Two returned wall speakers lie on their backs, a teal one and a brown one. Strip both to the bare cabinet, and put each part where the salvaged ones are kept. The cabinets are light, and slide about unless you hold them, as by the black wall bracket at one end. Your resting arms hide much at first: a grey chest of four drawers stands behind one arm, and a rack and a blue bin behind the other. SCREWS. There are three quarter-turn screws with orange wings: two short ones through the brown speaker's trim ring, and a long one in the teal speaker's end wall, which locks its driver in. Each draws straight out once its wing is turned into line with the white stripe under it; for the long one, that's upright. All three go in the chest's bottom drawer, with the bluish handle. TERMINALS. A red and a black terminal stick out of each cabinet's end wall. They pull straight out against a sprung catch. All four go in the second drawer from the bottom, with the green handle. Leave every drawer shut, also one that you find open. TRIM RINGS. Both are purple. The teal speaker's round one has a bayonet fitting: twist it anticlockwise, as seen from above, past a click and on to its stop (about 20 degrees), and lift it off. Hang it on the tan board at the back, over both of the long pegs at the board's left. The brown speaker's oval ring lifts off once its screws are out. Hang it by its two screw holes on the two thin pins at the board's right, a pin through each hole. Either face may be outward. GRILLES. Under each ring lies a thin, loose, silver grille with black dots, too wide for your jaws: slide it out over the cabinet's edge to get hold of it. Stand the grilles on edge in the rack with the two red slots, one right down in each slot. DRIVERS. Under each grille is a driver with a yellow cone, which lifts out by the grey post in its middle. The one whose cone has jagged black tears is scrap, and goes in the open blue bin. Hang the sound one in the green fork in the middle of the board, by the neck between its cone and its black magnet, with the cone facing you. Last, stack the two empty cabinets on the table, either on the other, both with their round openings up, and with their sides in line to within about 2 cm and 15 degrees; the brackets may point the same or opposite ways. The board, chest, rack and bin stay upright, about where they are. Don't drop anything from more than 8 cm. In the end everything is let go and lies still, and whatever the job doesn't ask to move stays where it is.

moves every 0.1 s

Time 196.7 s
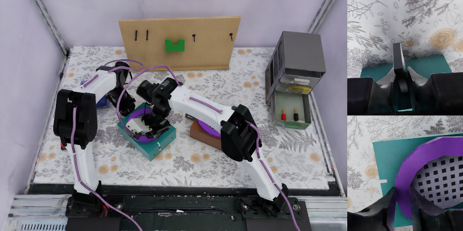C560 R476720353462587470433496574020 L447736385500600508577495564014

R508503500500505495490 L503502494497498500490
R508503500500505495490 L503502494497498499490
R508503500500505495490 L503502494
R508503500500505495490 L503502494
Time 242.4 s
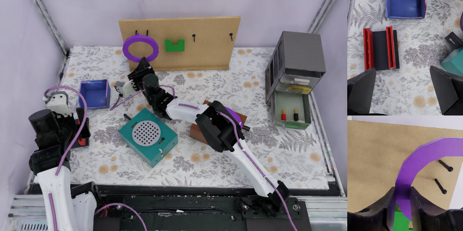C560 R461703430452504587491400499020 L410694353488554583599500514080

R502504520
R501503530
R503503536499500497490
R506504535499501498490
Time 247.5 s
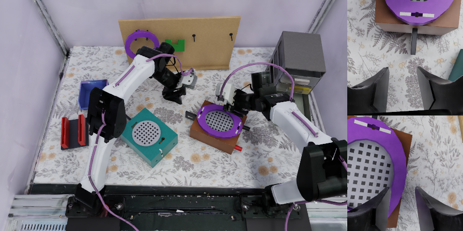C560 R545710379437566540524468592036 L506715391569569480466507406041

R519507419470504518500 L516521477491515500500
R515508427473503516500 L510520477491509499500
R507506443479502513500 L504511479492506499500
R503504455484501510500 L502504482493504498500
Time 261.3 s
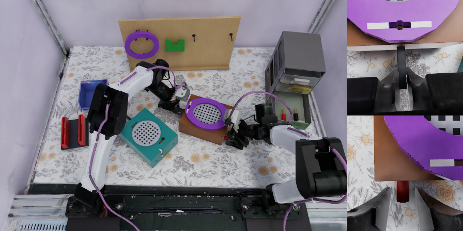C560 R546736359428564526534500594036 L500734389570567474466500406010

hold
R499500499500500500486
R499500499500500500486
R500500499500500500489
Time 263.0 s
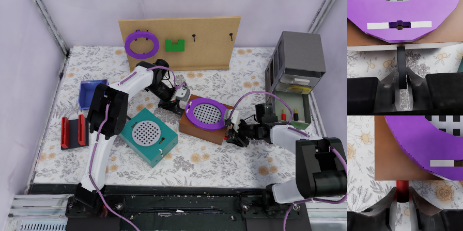C560 R547736359428564526533499595016 L500734389570567474466500406010

R509501494499494500500
R511502493499495500500
R513502493499495500500 L499500502
R515502492499496500500 L497500503
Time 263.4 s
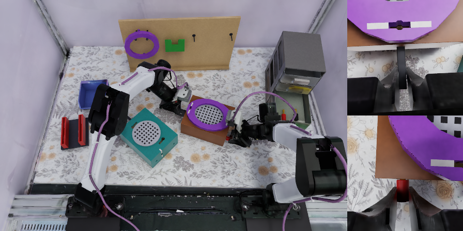C560 R548736358426563523528499596016 L501734388570567473466499406010

R517503492498497499500 L496500504
R520503492498498498500 L495500505
R522505492498500496500 L494501506
R524507490497502495500 L493502506
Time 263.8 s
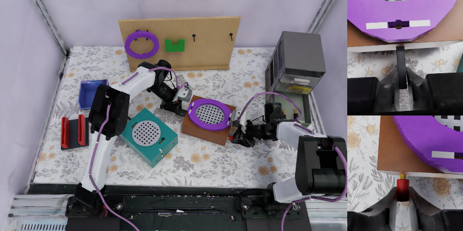C560 R551735358423560522526498596016 L502734387570565473465498406010

R524507489497503495500 L493502507
R523506489497503496500 L493502506
R526507488496504495500 L492502507
R528508487496505494500 L490503508502499502491
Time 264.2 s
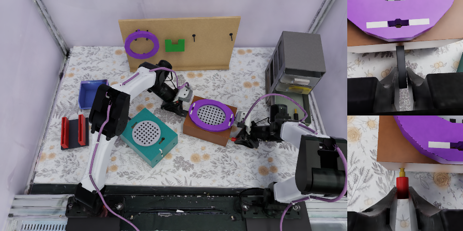C560 R555735356423560523528499596016 L503733387571565472464498407011

R524508488497504494500 L489503509503498502491
R516506490498502495500 L490503508502498502491
R504503491499499497500 L496502503
R500502492 L502502498
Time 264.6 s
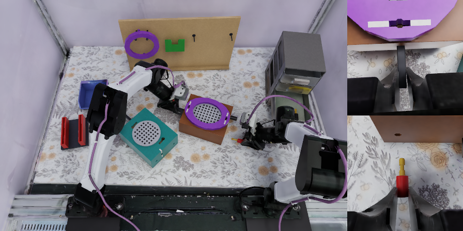C560 R560736356427564526532498595016 L499734389571566474466500406010

R499502492 L503502498
R499502492 L503502498
R499502492 L503501498
R499502493 L503501498
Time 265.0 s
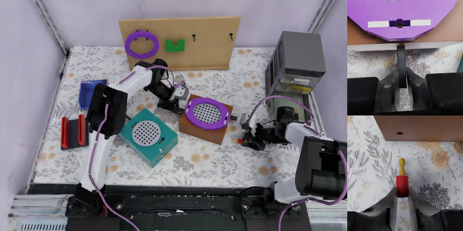C560 R560736355428564525532498595016 L499734389571566474466500406010

R499502495 L501501499
R499501497
hold
L500502500
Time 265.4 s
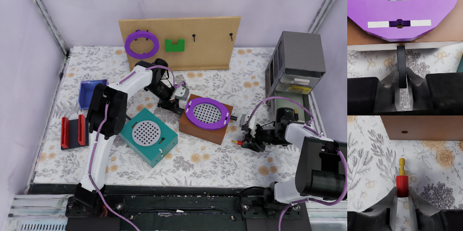C560 R560736354428565524531499595016 L499734389570567475466500406010

L500502500
hold
hold
hold
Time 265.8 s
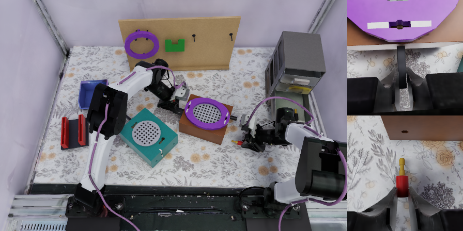C560 R560736354428565524531499595016 L499734389570567475466500406010

hold
hold
L502500499
R503491495497500500490
R505482489495501501490
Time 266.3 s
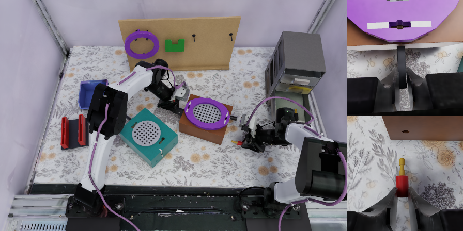C560 R560736353427565523531501595015 L499734389570567475466500406010

R513464486493507498490
R522448488494513495490
R531438495496522493490
R536437496494530492490
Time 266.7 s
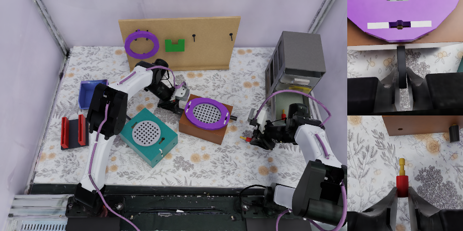C560 R567721352434568533543497590015 L499734389570567475466500406010

R543450506493539495490
R547460517494545497490
R552469527496550499490
R555471535499553499490
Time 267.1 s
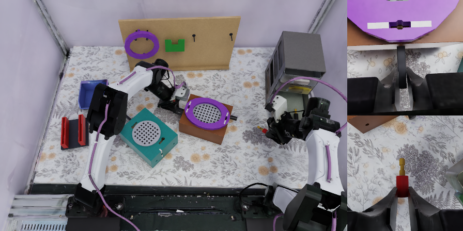C560 R579710354454573552574499567015 L499734389570567475467500406010

R559468543505554499490
R562464548508554498490
R561469555513552499490
R560475562516550500490
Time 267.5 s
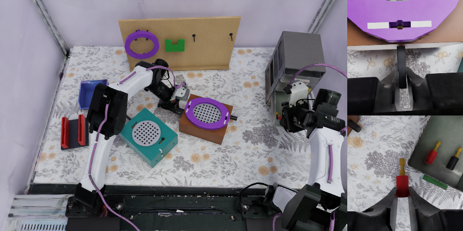C560 R593704364484572568596497527015 L499734389570567475467500406010

R554489564516543502490
R548499563517537503490
R536505553515528502490
R526509543513520501490
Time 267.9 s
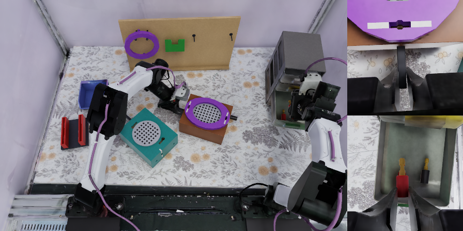C560 R604708377505567574600499495015 L499734389570567475467500406010

R518511533511513500490
R515512528510509499490
R511517524508506498490
R509520522507505498490
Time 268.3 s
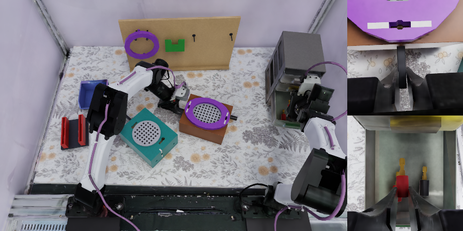C560 R606716382509565575599501488015 L499734389570567475467500406010

R507520519506504498490
R507519516505503498490
R507509514506503498490
R507500514506503498490
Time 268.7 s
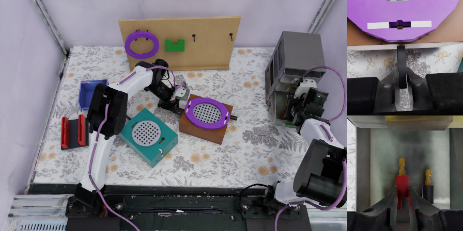C560 R606721384509564576599501487015 L499734389570567475467500406010

R506501509504503498514
R505501508502503499512
R505501508502503499511
R504501507502502499500
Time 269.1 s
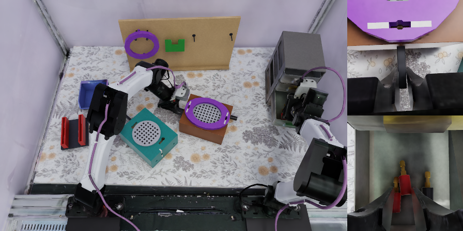C560 R606722384510563577599501486027 L499734389570567475467500406010

R504500507
R503497505
R502496504
R501496503
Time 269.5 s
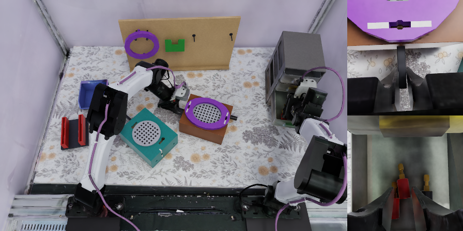C560 R607722386511562578599500485027 L499734389570567475467500406010

R500497502
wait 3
R499493495498500501500
R497486491496500501500
R496467487496499501500
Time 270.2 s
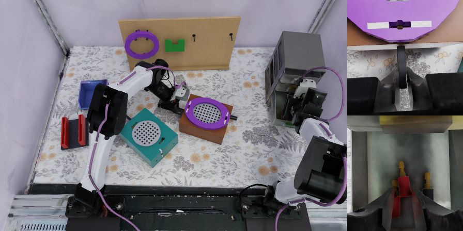C560 R607722384511564576599501485027 L499734389570567475467500406010

R496446487
R492439492500493499509
R488446494499488498509
R479474493496479498507
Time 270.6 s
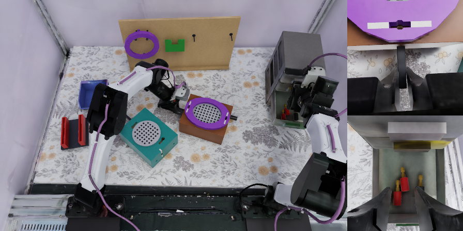C560 R606704385509561579599499489035 L499734389570567475467500406010

R471497491495472499500
R459512488495461499500
R451516488497453499500
R446520487497448500500
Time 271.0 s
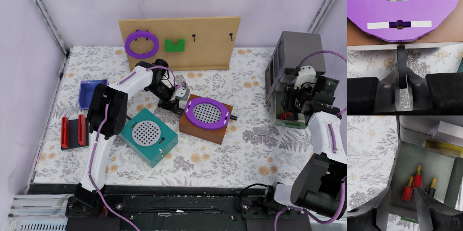C560 R597705383487563576598497519035 L499734389570567475467500406010

R443525485496445500500
R441527484496444501500
R441523484498443501500
R445515487500446502500
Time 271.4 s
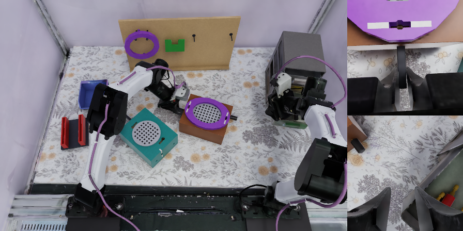C560 R583715380455568558577498563035 L499734389570567475467500406010

R447514487500448503500
R454515489501456504500
R462514492503463505500
R467519495504474506500
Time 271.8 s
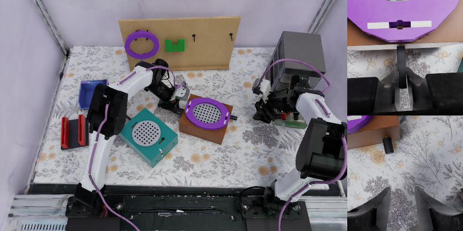C560 R572722379436569535547499588035 L499734389570567475467500406010

R469523499504482507500
R471520499502489507500
R473519496500492507500
R480510494499495506500
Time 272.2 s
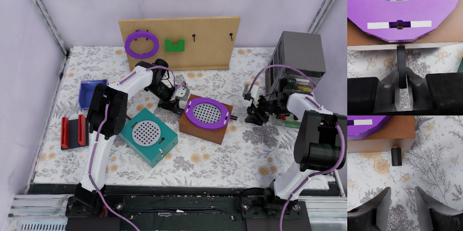C560 R566729380432568529536496593035 L499734389570567475467500406010

R486503494498497506500
R490500493498498506500
R491500491497499507500
R491500490496499507500
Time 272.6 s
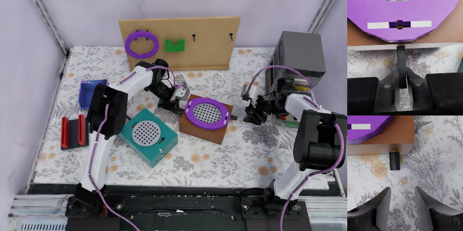C560 R565729381432567530535494593035 L499734389570567475467500406010

R491500489495499507500
R492500490496499506500
R495500492496499504500
R497501493497500503500
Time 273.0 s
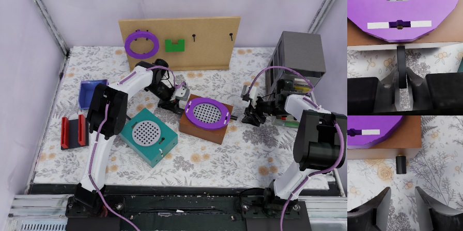C560 R563729379429564528535498594035 L499734389570567475467500406010

R499501496
R500501498
hold
hold
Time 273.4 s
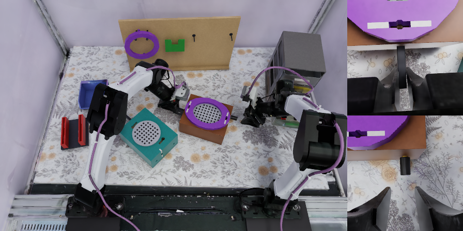C560 R562729378428564527534500594035 L500734389570567475467500406010

hold
R498504505499500495500
R494508509498501491500
R488513512498501490500
R486515518499501489500
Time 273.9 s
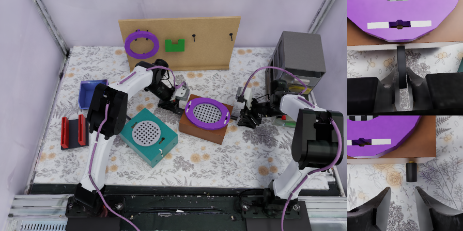C560 R558732377429567522533504594035 L500734389570567475467500406010

R489514519501501491500
R492514519502502492500
R492512514502500494500
R494507511502500496500
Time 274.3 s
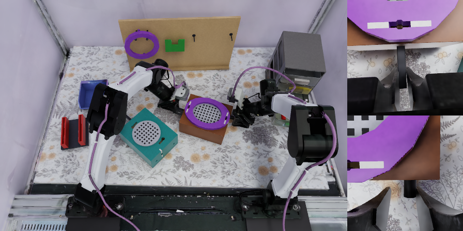C560 R554736380432570521533504594035 L499734389570567475467500406010

R502500510504501496500
R504498509504502496500
R504498509504501496500
R504498509504501496500
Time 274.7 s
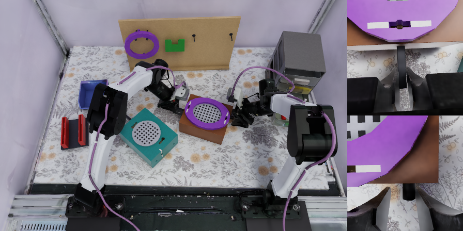C560 R554737380433571521534503594036 L499734389570567475467500406010

R504498508503501497500
R503498507503500497500
R501497505
R500497504
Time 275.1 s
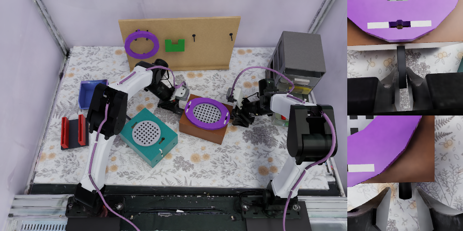C560 R555737381435572523534501594036 L499734389570567475467500406010

R500497504
R500496504
R500496504
R500497503
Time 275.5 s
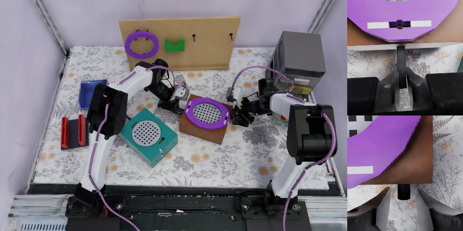C560 R555737382435573523534500594036 L499734389570567475467500406010

R500498502
hold
R500499500500500501486
R500499500500500501486
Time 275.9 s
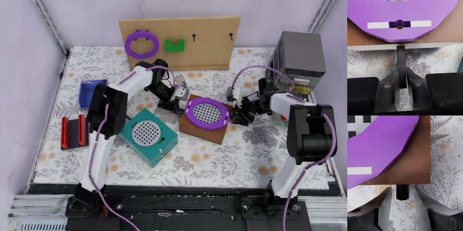C560 R555737382435572523534500594028 L499734389570567475467500406010

R500499500500500501490
hold
hold
hold
R499499499500500501490
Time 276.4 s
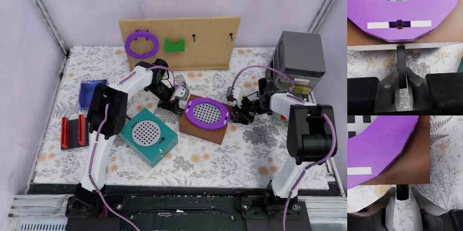C560 R555736382435572523534500594021 L499734389570567475467500406010

R499499499500500501490
R499499499500500501492
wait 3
R500499499500501501507
R502500498500503500500
R504500498500504500500
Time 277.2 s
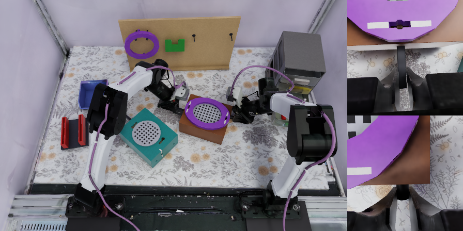C560 R555736382435572524534500594016 L499734389570567475467500406010

R506500497500505500500
R509500496500506500500
R513500495500506500500
R516500494500506500500
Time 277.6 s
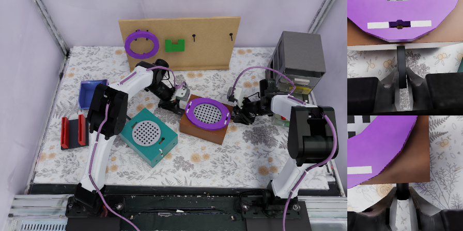C560 R556736381435572525537500593016 L500734389570567475466500406010

R518500494500506500500
R519500494500505499500 L498500500
R521501494500504498500 L496500501
R523502494500503497500 L495500502
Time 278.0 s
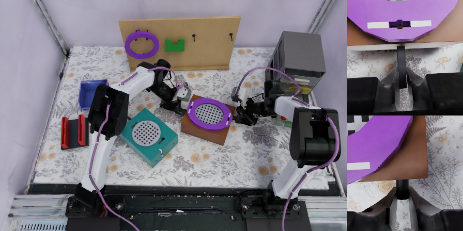C560 R557735380433569527538501592016 L502734388571566474465501406010

R526504492499502496500 L494501502
R527506491499501494500 L493501502
R527506492499500493500 L493501502
R520505494500500494500 L494501501
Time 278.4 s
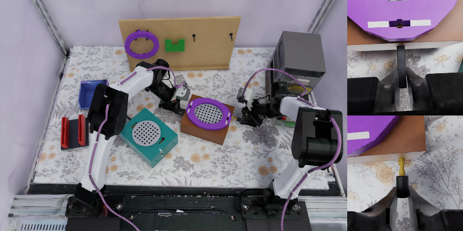C560 R563735379433569527539502592016 L500734389571566475467500406010

R513504496500499494500 L498501501
R508504497499499495500
R507503496499500495500 L502501499
R507503497499500495500 L502501499
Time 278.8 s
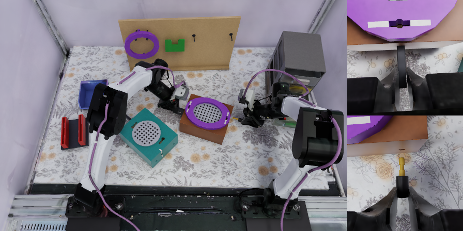C560 R564736379433569527538501592016 L500734389571566475467500406010

R507503498499500495500 L502501499
R506503498499500496500 L502501499
R505502499
R503500500
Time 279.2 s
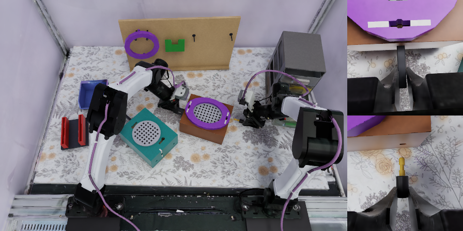C560 R565737378436572526538501593016 L500734389571566475467500406010

R502499501
R501499502
R501498502
hold
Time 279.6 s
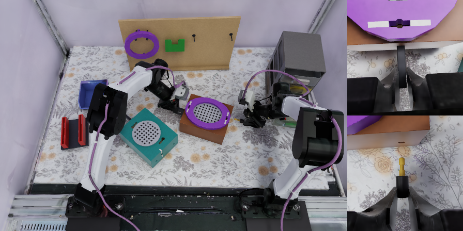C560 R565736378436572526538500592016 L500734389571566475467500406010

hold
hold
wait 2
R499490497499501501490
R500481494497502501490
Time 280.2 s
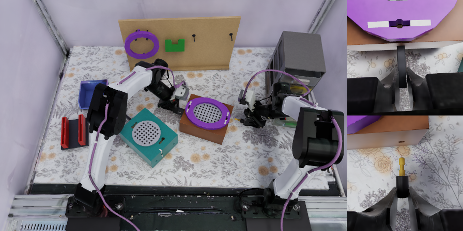C560 R566735378436572526538500592015 L500734389571566475467500406010

R509462497497509499490
R518448499496516498490
R531443502497528497490
R540444503497536497490
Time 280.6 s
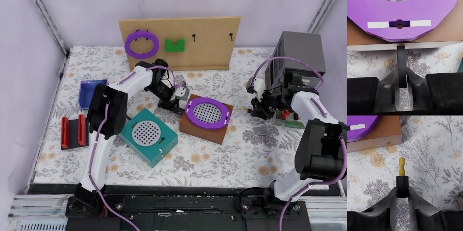C560 R571718381443572538551495586015 L500734389571566475467500406010

R548458502497544500490
R553469504498549502490
R557478505499553504490
R559480507502554504490
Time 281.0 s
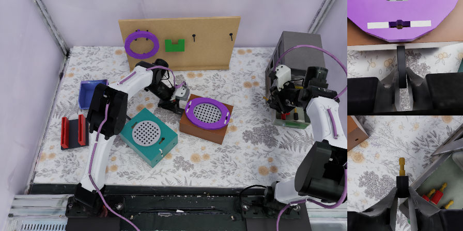C560 R587705381465572560583493556015 L500734389570567475467500406010

R558484509505553505490
R558488509508552505490
R552503508510548507490
R548515508511543507490
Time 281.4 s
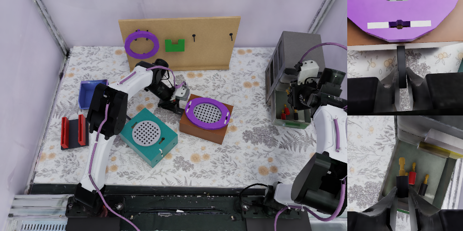C560 R602700382494567574599495513015 L500734389570567475467500406010

R537524508510533506490
R530526510509525504490
R521525512508517502490
R516527513507512501490
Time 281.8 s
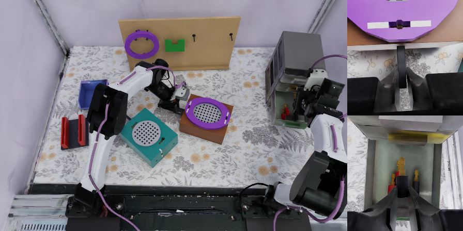C560 R609707382507563578600499491015 L500734389570567475467500406010

R512533513505508500490
R509538513503506500490
R507539510501505500490
R505536508500504500490
